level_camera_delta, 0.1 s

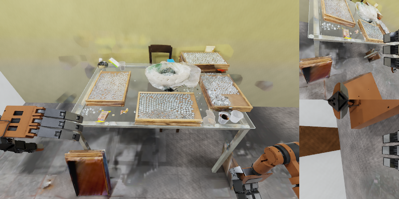R 450 775 134, -13 -1 -99, -86 -50 12, 114, tips -129 -30 147, -226 -162 112, -203 -194 109, -175 -220 96. L -442 556 351, -4 95 31, 72 -19 67, 121, tips -132 38 143, -217 178 106, -192 209 104, -161 232 94. Base. Camera 736, 0 67 74, 100 0 0

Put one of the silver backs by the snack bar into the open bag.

R490475518505480519500t500500500i500500500r500500500 L500500500i500500500m500500500r500500500 B500500500
